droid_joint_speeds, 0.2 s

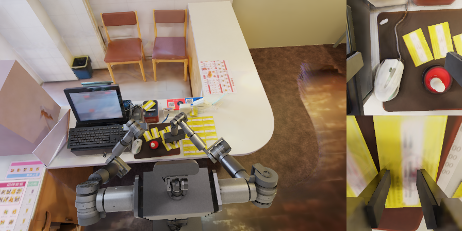R joints 148 -107 -124 -54 22 110 27, 439 -16 20, -1 0 -100, 21 -98 0, 24. L joints -120 -94 137 -115 -6 126 -50, 498 231 155, 34 0 -94, 0 -100 0, 80. Camera -139 8 1390, 51 -2 -86, -6 -100 -2

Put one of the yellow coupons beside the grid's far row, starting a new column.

[-0.01, 0.00, -0.01, 0.01, 0.00, -0.03, 0.00, 0.72, 0.00, 0.00, 0.00, 0.00, 0.00, 0.00, 0.00, 0.00]
